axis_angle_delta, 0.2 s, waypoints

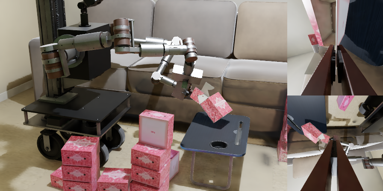R 570 -80 595, -24 71 -66, -97 -18 16, 0. L 565 290 405, 93 8 -36, -37 10 -92, 3. Camera 944 -1739 1142, -32 88 -34, 94 34 0

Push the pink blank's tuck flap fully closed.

right position: -0.4 0.2 -0.5; rotation: -0.43 0.06 0.90 0.3
left position: 0.0 0.5 -0.5; rotation: 0.28 0.28 0.92 1.6; gripper: 0.0
